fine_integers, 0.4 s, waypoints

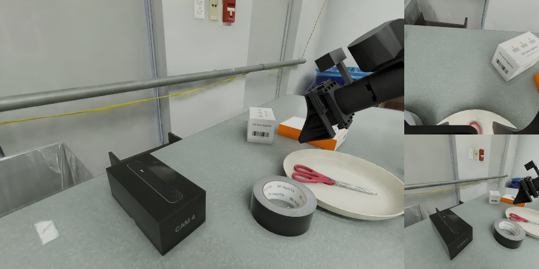R 367 77 122, 80 -9 -59, -4 -100 9, 63. Camera 280 565 317, 59 -69 -42, -76 -65 0
36723,7682,12177,27216,3,13660,6317

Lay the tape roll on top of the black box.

30801,18563,13643,28877,7149,15206,5749
